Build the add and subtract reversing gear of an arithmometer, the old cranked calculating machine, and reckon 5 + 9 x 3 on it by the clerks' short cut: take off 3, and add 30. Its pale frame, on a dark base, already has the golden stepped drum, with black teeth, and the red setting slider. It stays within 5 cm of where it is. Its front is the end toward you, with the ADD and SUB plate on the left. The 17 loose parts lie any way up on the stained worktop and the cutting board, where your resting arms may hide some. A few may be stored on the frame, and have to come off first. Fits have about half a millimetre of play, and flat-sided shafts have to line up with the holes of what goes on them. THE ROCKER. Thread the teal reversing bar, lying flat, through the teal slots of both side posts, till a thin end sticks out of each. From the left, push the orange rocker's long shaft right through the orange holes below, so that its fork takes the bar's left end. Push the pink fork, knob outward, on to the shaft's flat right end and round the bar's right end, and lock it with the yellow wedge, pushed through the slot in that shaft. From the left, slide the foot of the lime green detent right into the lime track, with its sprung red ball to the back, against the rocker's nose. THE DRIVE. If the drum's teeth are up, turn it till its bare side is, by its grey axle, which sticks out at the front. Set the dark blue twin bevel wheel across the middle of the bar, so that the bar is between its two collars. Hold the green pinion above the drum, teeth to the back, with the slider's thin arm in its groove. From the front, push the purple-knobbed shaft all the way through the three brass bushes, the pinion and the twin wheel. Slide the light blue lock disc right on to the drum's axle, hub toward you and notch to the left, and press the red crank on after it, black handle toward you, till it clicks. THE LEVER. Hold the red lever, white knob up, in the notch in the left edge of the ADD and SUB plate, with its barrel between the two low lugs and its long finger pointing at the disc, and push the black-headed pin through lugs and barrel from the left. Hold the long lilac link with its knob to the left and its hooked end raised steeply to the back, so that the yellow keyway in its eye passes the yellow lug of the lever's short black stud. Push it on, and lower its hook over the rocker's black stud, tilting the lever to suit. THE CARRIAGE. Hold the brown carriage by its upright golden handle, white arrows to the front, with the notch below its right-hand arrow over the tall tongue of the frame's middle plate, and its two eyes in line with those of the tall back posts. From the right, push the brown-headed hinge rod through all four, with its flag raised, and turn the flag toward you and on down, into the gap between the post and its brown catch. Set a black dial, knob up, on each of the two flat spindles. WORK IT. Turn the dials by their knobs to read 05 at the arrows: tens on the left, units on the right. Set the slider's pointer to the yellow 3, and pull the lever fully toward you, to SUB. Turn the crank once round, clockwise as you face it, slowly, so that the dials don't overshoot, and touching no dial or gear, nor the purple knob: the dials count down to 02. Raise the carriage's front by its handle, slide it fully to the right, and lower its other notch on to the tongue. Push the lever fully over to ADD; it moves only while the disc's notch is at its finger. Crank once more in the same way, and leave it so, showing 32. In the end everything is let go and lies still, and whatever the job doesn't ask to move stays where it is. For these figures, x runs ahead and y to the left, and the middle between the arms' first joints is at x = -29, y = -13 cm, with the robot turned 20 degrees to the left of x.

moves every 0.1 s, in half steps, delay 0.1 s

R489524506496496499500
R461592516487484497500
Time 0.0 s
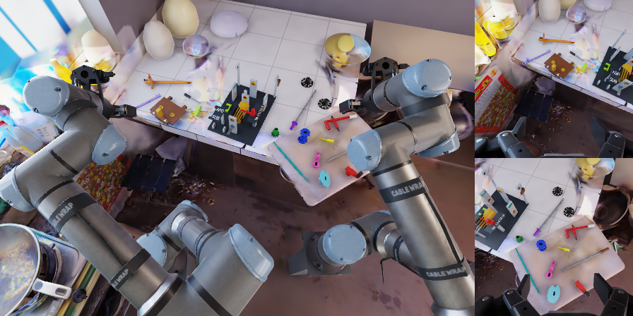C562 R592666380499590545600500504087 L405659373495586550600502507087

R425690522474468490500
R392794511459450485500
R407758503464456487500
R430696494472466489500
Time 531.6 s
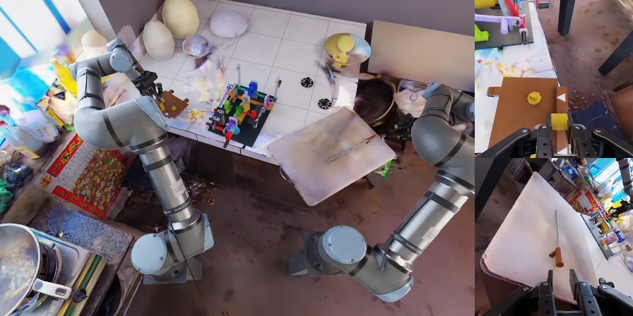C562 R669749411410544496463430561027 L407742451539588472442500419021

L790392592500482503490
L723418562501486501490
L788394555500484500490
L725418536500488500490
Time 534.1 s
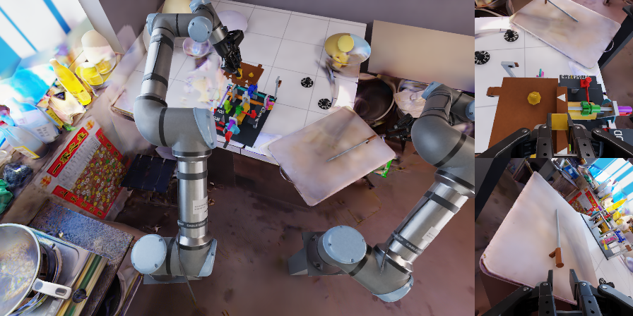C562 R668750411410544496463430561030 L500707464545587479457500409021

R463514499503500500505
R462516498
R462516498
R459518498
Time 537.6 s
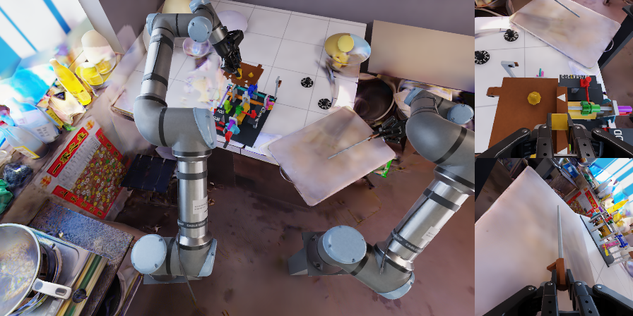C562 R652752410410544497463428559017 L500707464545587479457500409021

R501492501
R501496501
hold
hold
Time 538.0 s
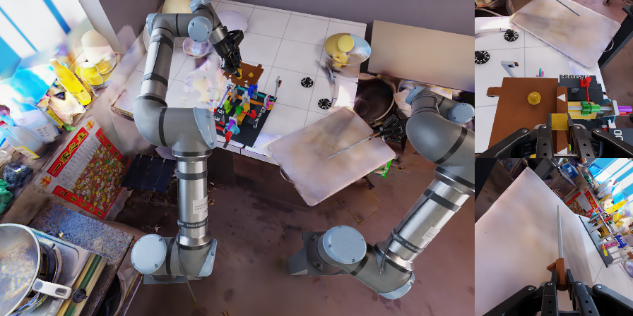C562 R652750411410544497463428559017 L500707464545587479457500409021

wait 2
R493494505490490494490
R485488508478480486490
R485488508478480486490
R481484510471474482490
R479482511468472479490
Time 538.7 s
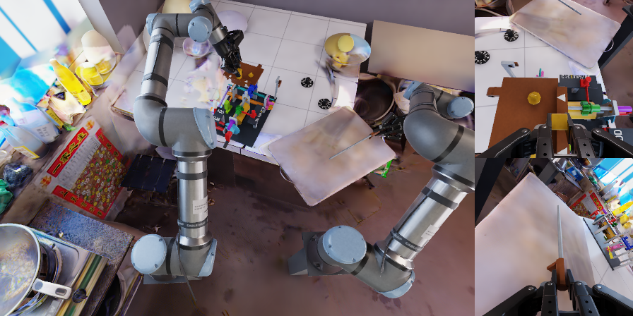C562 R651748412413547489457434561017 L500707464545587479457500409021

R484486509472476483490
R479482511469474481490
R478480513465470479490
R482484511472476483490
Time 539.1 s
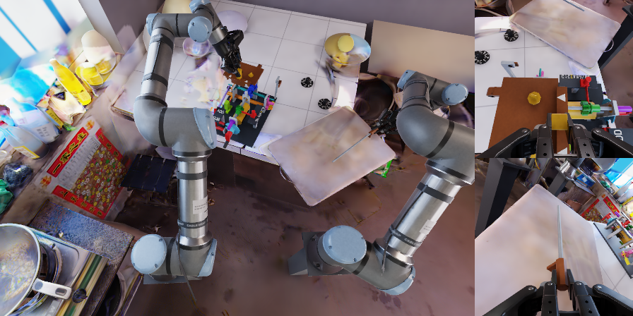C562 R649746413418552474445445563017 L500707464545587479457500409021

R479482511469476481490
R478482513466476478490
R481484512469480481490
R477484514466484478490
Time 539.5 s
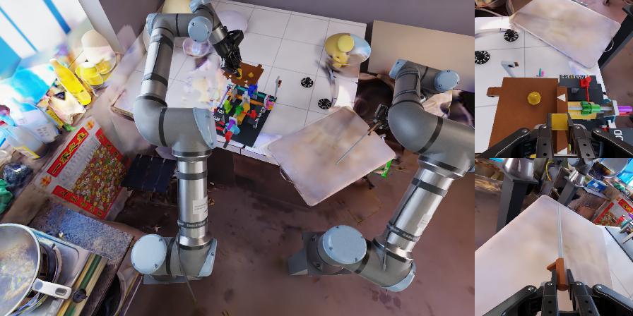C562 R647743414426554459434458563017 L500707464545587479457500409021

R475482516463486475490
R478484515466490478490
R474484517464496474490
R473482519461500471490
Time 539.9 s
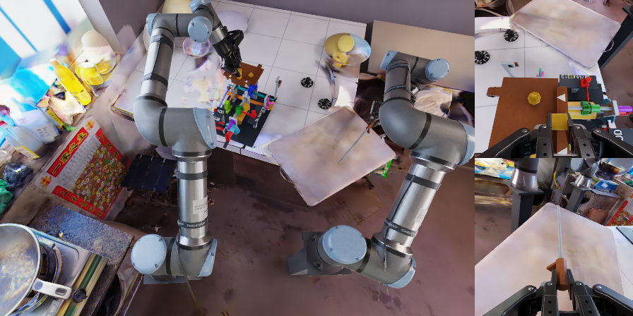C562 R644740416434554447427473563017 L500707464545587479457500409021

R475486516467502474490
R473486519464506471490
R471486520463508470490
R476488518467508474490
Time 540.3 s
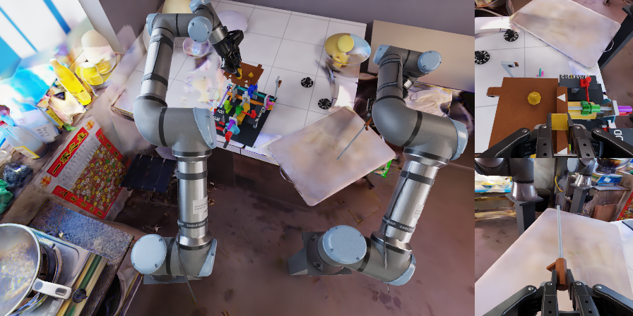C562 R641738418440553440426491567017 L500707464545587479457500409021

R473488519466512469490
R471486520465514467490
R475490516471512472490
R473490519470516468490
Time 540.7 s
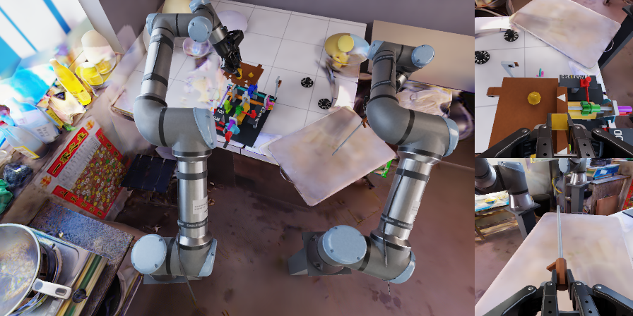C562 R638736421444552436429510570017 L500707464545587479457500409021

R471490520468518466490
R476494518473516470490
R474492520473518468490
R470492522471520463490
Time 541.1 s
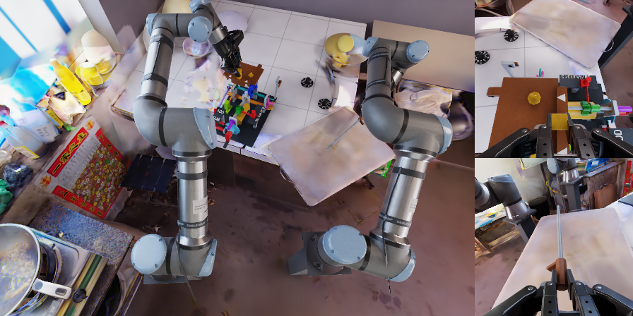C562 R635735423446551433435526572017 L500707464545587479457500409021

R476494518476516470490
R473494519474520466490
R470494522474522463490
R477498517478518470490
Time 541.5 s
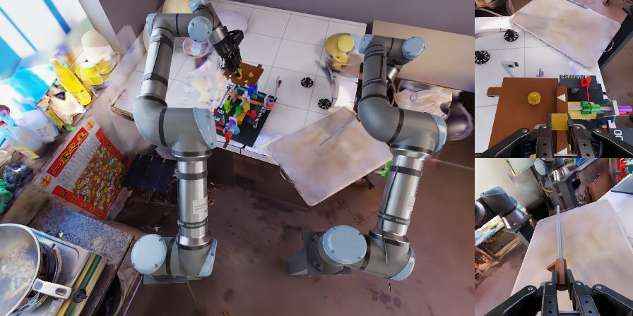C562 R632733426448551432447543573017 L500707464545587479457500409021

R473498519478522464490
R471498520478524462490
R469498523476528458490
R466496526475532453490
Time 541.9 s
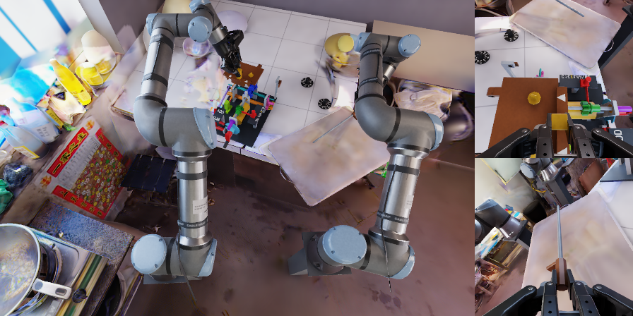C562 R630733428449552431459555573017 L500707464545587479457500409021

R462492528475536453490
R461492529475540453490
R459492531478546459490
R459494531480552466490
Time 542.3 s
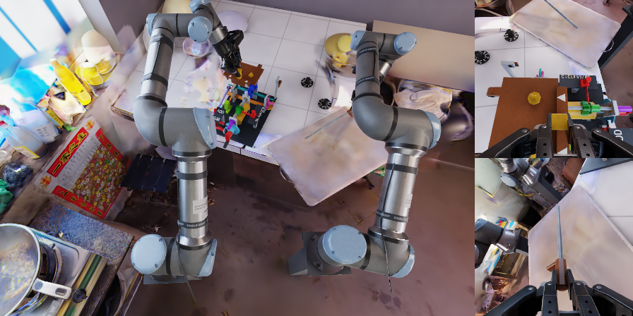C562 R625732431450555433484570570017 L500707464545587479457500409021

R459496531484558475490
R461496529488562484490
R463496529493564493490
R465496528497562500490
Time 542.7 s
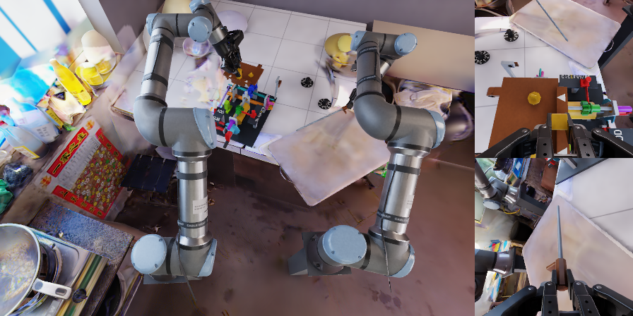C562 R620731435442557442508575566017 L500707464545587479457500409021

R472496523499550504490
R473498521503546508490
R476498518505542512490
R476498518506540514490
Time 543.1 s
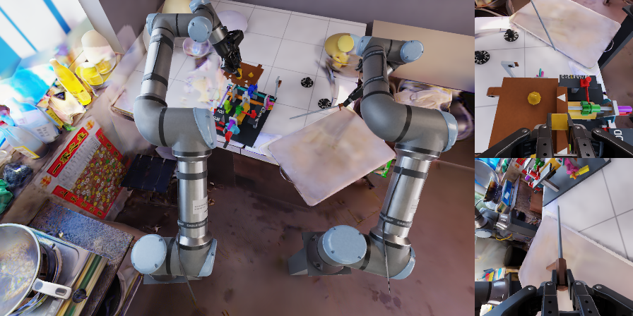C562 R616731438430556456522575562017 L500707464545587479457500409021

R477498517509536516490
R478498515511534518490
R481498515511530518490
R482498514511526518490
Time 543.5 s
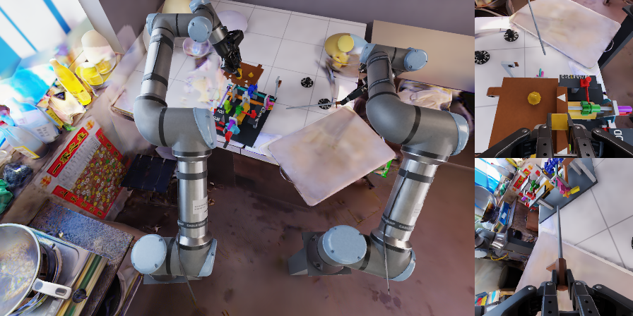C562 R613731440421553470527575561017 L500707464545587479457500409021

R484498512511524518490
R485498511509522516490
R486498509509520516490
R488500511509518514490
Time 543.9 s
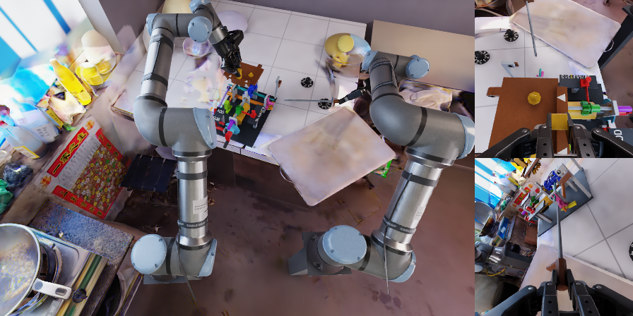C562 R612731442415549480528574561017 L500707464545587479457500409021

R489500509508516512490
R491500508508514512490
R492500506506512511490
R493500505505510510490
